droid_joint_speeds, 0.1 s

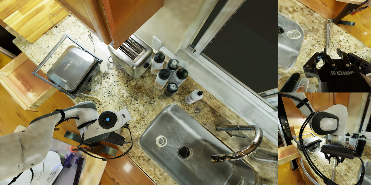R joints -22 9 -20 -136 5 143 -51, 371 -333 96, -3 1 -100, -10 99 1, 47. Camera 388 -459 1001, 23 8 -97, 34 -94 0

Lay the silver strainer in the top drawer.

[0.00, 0.03, 0.00, 0.01, -0.02, 0.01, 0.02, 0.43]
